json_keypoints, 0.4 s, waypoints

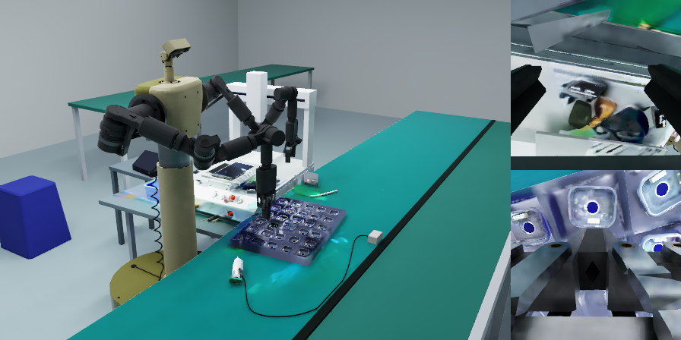R 457 -96 61, 0 1 -100, 35 94 1, 0. L 406 427 118, -1 0 -100, 1 -100 0, 78. Camera 984 -1679 859, -32 88 -34, 94 34 0
{"right": {"points": [456.7, -96.2, 181.5, 453.7, -104.9, 61.4, 460.8, -86.2, 61.5]}, "left": {"points": [407.7, 426.7, 237.9, 406.5, 378.5, 117.7, 405.9, 476.1, 118.2]}}

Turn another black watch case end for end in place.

{"right": {"points": [432.1, -89.5, 165.0, 428.4, -99.1, 45.0, 435.7, -80.5, 45.0]}, "left": {"points": [407.7, 426.6, 237.7, 406.6, 378.3, 117.5, 406.0, 475.9, 117.9]}}
